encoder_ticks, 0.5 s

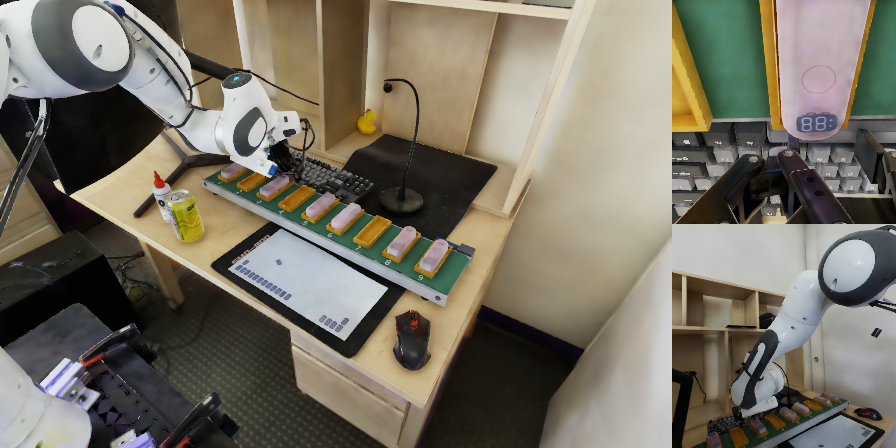R joints 26 53 -14 -90 8 165 15, 766 185 41, 40 -1 -91, 4 100 1, 46. Camera 86 -468 632, 62 45 -64, 58 -81 -1
2348,2652,1894,1028,2138,3922,2213,46

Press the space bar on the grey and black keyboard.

2359,2614,1878,1005,2131,3911,2214,46
